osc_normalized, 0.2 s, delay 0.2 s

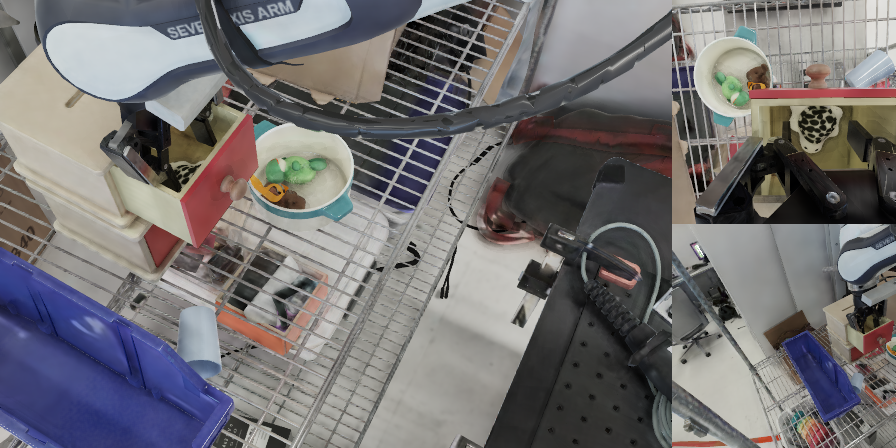R 716 52 176, -18 0 -98, 0 100 0, 59. Camera 356 389 864, 25 -43 -87, -87 -49 0

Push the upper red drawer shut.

[0.003, 0.002, 0.175, 0.000, 0.000, 0.000, -0.35]
